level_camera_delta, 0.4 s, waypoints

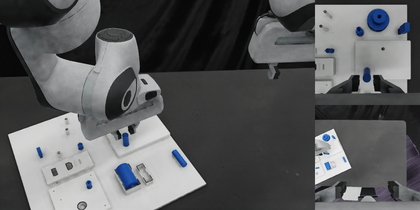R 258 391 487, -2 100 3, 100 2 7, 78. L -81 639 556, 0 100 0, 88 0 48, 25. Camera 706, 0 70 71, 100 0 0

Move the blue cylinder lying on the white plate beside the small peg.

R500500500500500500501 L501516501500500500502
